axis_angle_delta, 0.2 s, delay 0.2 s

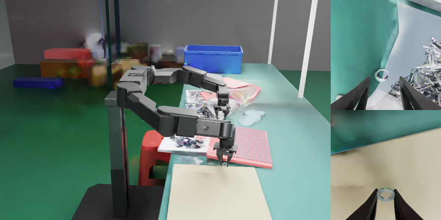R 591 -413 67, 1 0 -100, 97 -25 1, 25. L 632 265 27, -1 -2 -100, -100 -9 2, 46. Base. Camera 420 -1745 811, -7 94 -34, 100 8 0

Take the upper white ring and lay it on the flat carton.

right position: -0.2 -0.1 -1.7; rotation: -0.07 0.99 -0.09 0.5; gripper: 2.0
left position: 0.3 0.0 -0.2; rotation: 0.22 -0.95 0.21 0.4; gripper: 4.6
base: 0.0 0.0 0.0
